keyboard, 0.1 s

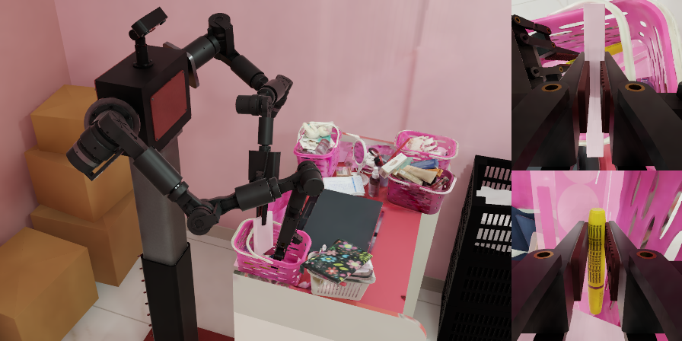R 61 1249 1291, -24 97 -8, -17 -13 -98, 13. L 18 1115 1355, -5 87 -49, -88 20 43, 7. Camera 1321, 0 56 83, 100 0 0

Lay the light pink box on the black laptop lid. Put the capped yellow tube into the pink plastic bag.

R> r1 x5 L> a2 r22 w6 x5
